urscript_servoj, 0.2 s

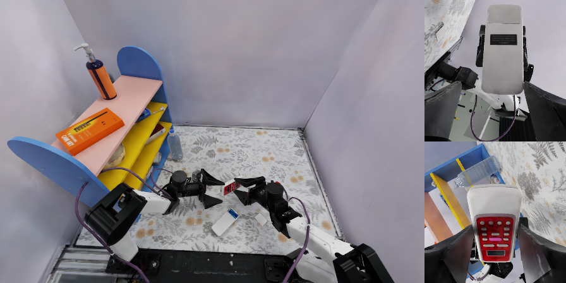R joints 24 68 20 24 -12 103, 288 -99 131, 73 55 -40, -49 2 -87, 55. L joints -33 99 33 51 43 -109, 251 -24 139, 23 -95 -19, 51 -5 86, 82. Camera -75 8 859, 64 1 -77, 4 -100 1
servoj([0.4218, 1.1830, 0.3490, 0.4220, -0.2047, 1.8034]) # right
rq_move(88) # right
servoj([-0.5772, 1.7320, 0.5739, 0.8983, 0.7491, -1.9001]) # left
rq_move(4) # left

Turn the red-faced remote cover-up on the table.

rq_move(134) # right
servoj([-0.5818, 1.7422, 0.6013, 0.9189, 0.7270, -1.9019]) # left
